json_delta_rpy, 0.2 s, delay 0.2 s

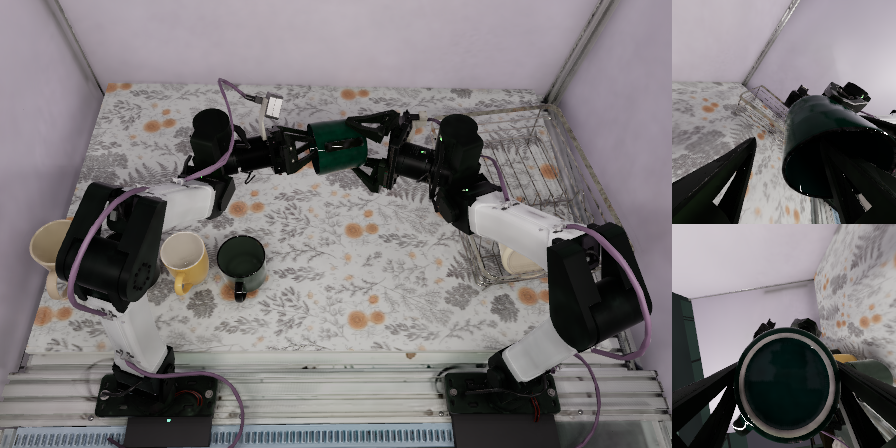R 365 -28 274, 41 91 -8, -14 -2 -99, 85. L 385 32 254, 26 -97 1, -74 -19 65, 71. Camera -187 37 939, 51 -5 -86, -1 -100 4

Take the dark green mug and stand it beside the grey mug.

{"right": {"position": {"x": -0.2, "y": 0.3, "z": 0.0}, "grip": 0.48}, "left": {"grip": 0.34}}
